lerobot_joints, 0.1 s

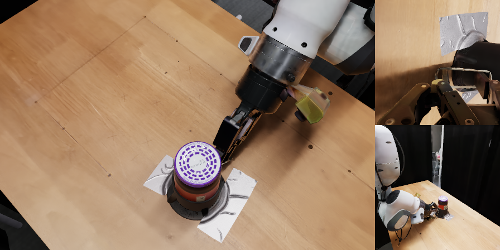R joints 14 43 -4 -136 0 226 92, 599 103 28, 70 11 -71, 70 12 71, 39. Camera 796 236 597, -31 -34 -89, -74 67 0
{"j1.pos": 13.5, "j2.pos": 43.2, "j3.pos": -3.6, "j4.pos": -136.3, "j5.pos": -0.4, "j6.pos": 226.1, "j7.pos": 92.0, "grip.pos": 45}

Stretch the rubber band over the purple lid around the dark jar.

{"j1.pos": 13.5, "j2.pos": 42.2, "j3.pos": -3.6, "j4.pos": -137.0, "j5.pos": -0.4, "j6.pos": 225.7, "j7.pos": 92.0, "grip.pos": 44}
